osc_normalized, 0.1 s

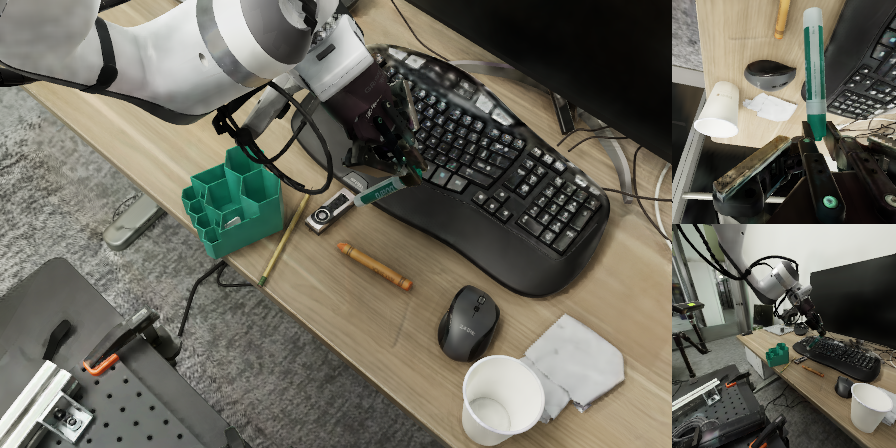R 664 -10 201, 21 -58 -79, 93 38 -3, 18. Camera 257 -294 873, 37 37 -85, 71 -70 0

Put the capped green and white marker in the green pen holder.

[-0.063, 0.161, 0.020, -0.132, -0.055, 0.034, 0.99]
